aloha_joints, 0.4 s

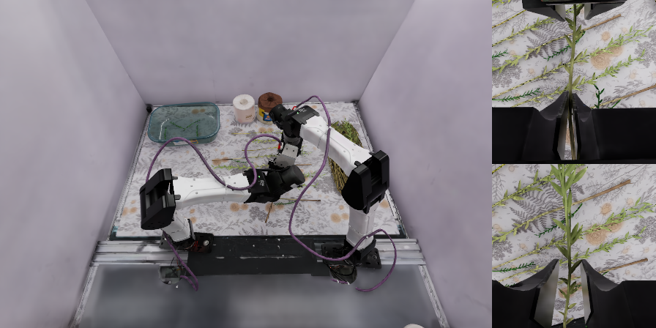R joints 39 114 107 -71 18 52, 338 -67 142, 36 -13 -92, -26 -96 3, 25. L joints -69 91 67 -24 -41 -35, 233 -30 154, 80 -23 -56, -29 -96 -2, 5. Camera -145 41 850, 51 7 -86, 9 -100 -3
[-1.201, 1.586, 1.166, -0.418, -0.714, -0.612, 0.06, 0.680, 1.996, 1.876, -1.239, 0.322, 0.909, 0.28]

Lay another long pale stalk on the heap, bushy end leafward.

[-1.201, 1.587, 1.166, -0.418, -0.714, -0.612, 0.00, 0.679, 1.973, 1.855, -1.223, 0.316, 0.901, 0.28]
